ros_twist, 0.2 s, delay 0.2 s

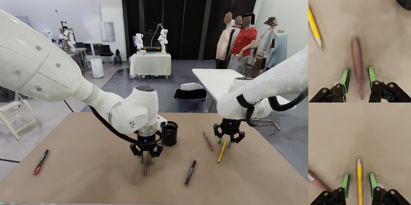R 545 -366 13, 0 0 -100, -55 -83 0, 36. L 435 27 13, 0 0 -100, -6 -100 0, 36. Camera -9 -8 534, 89 1 -46, 1 -100 0

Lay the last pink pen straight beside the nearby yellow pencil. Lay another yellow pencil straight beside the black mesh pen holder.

right_twist: {linear: {x: 0.001, y: 0.003, z: -0.005}, angular: {x: 0.00, y: 0.00, z: 0.00}}
right_gripper: {position: 0.000}
left_twist: {linear: {x: 0.000, y: 0.000, z: 0.000}, angular: {x: 0.00, y: 0.00, z: 0.02}}
left_gripper: {position: 0.000}
